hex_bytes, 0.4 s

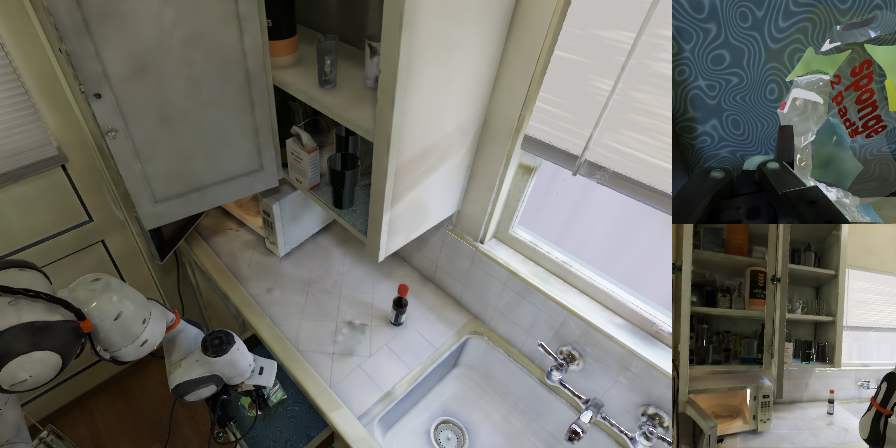R -207 1110 505, 13 99 10, -59 -1 81, 58. Camera 1098, 0 68 74, 100 0 0

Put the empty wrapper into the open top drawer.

86E809A447F780279BCC0
